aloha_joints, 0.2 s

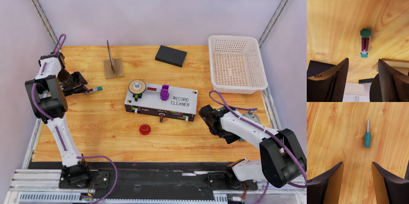R joints 27 77 39 -63 52 108, 196 -333 79, 25 -76 -61, -96 -27 -5, 46. L joints 17 128 102 -63 13 -95, 437 365 55, 8 -21 -97, 92 38 -1, 49. Camera -171 17 974, 50 1 -87, 1 -100 0
[0.300, 2.227, 1.773, -1.102, 0.233, -1.660, 0.58, 0.477, 1.340, 0.675, -1.102, 0.905, 1.893, 0.55]

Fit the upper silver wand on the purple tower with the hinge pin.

[0.300, 2.227, 1.773, -1.102, 0.233, -1.660, 0.59, 0.401, 1.352, 0.572, -0.978, 0.892, 1.824, 0.56]
